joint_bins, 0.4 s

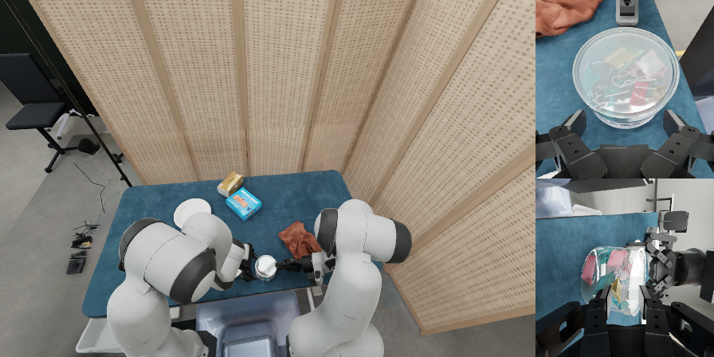R joints -5 21 -12 -155 76 105 48, 302 -135 69, 5 94 -34, 1 34 94, 31. L joints -40 15 7 -151 -101 146 111, 309 -26 33, -3 -61 -79, -100 5 1, 85. Camera -57 -39 1108, 65 -4 -76, -2 -100 3

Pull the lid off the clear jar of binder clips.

128 128 128 128 128 128 127 0 128 128 127 128 127 129 127 255
